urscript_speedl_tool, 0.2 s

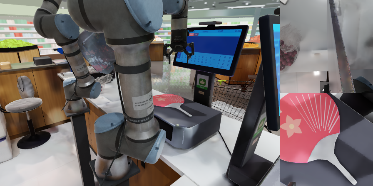R 199 150 837, 6 100 3, 94 -5 -32, 88. L -272 -85 1226, 8 99 8, 58 2 -82, 24. Camera 522, 0 35 94, 100 1 0

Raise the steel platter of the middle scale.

speedl(in_tool([-0.058, 0.039, 0.239, 0.05, -0.06, -0.78]), a=5) # right
rq_move(0) # right
speedl(in_tool([0.000, 0.000, 0.000, 0.00, 0.00, 0.00]), a=5) # left
rq_move(254) # left
